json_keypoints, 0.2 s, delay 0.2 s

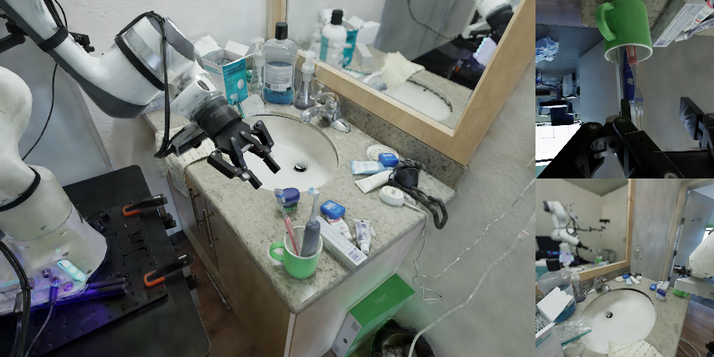R 395 -146 187, 30 -80 -52, 94 33 4, 50. Camera 177 -518 597, 37 62 -70, 87 -50 1
{"arm": {"points": [358.9, -49.7, 249.2, 361.7, -157.2, 185.4, 428.2, -134.1, 188.3]}}

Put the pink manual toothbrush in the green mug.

{"arm": {"points": [348.8, -49.3, 258.2, 349.1, -157.8, 196.1, 415.3, -135.6, 196.8]}}
